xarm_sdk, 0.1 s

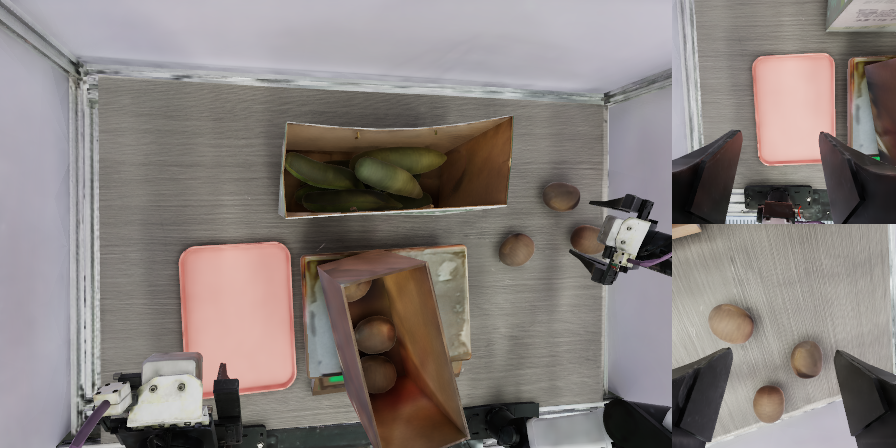R 437 -335 233, 31 51 -81, 95 -23 22, 84. L 285 289 380, 66 0 -75, 0 -100 0, 65. Camera 455 204 852, -1 -17 -99, 0 -99 17
right.set_servo_cartesian([437.2, -334.7, 233.4, 164.9, -33.5, 84.8])
right.set_gripper_position(817)
left.set_servo_cartesian([285.5, 289.0, 380.4, -179.8, -41.6, -0.3])
left.set_gripper_position(629)

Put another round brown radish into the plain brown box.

right.set_servo_cartesian([458.3, -373.1, 194.8, 165.8, -31.5, 82.3])
right.set_gripper_position(826)
left.set_gripper_position(630)
